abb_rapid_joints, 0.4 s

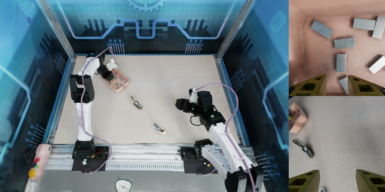R joints 12 46 33 -29 -18 24, 245 -197 157, 63 46 -63, 13 -86 -50, 42. L joints -2 138 119 -60 11 42, 509 254 37, 17 -19 -97, -72 -69 1, 25. Camera -169 -1 944, 50 1 -86, 1 -100 0
T_ROB_R: MoveAbsJ [11.9,45.8,33.2,-28.7,-18.2,24.3], vmax, fine, tool0;
T_ROB_R: g_MoveTo 41.6;
T_ROB_L: MoveAbsJ [-2.3,137.7,118.8,-60.0,10.7,42.2], vmax, fine, tool0;
T_ROB_L: g_MoveTo 24.8;

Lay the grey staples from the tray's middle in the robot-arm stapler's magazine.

T_ROB_R: g_MoveTo 42.3;
T_ROB_L: MoveAbsJ [-3.3,139.0,117.9,-57.8,9.7,41.4], vmax, fine, tool0;
T_ROB_L: g_MoveTo 24.0;
